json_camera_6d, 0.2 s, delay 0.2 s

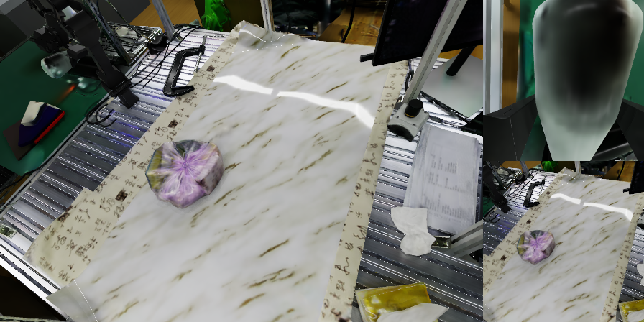R -696 -398 1033, -28 60 75, -89 -46 4, 66. Camera 686, -18 -52 -83
{"arm": {"position": [-0.696, -0.398, 1.033], "rotation": [-0.370, 0.655, -0.659, -0.886, -0.463, 0.038], "gripper": 0.066}}

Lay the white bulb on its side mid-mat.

{"arm": {"position": [-0.676, -0.410, 1.014], "rotation": [-0.426, 0.653, -0.626, -0.846, -0.532, 0.020], "gripper": 0.056}}
